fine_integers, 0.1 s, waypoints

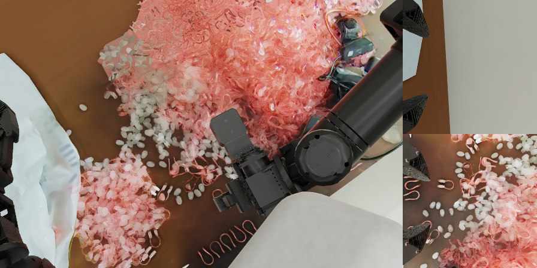R 219 -103 89, 8 -1 -100, -12 -99 0, 71. L 590 218 268, 94 -16 -29, -16 -99 2, 92. Camera 186 20 1069, 17 -12 -98, -57 -82 0
21911,-10345,8874,31330,-1831,1292,7077,58999,21760,26842,24268,-1787,18011,9240

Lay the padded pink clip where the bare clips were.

22040,-12132,9950,31350,-2199,1174,9236,58999,21761,26842,24268,-1787,18011,9240
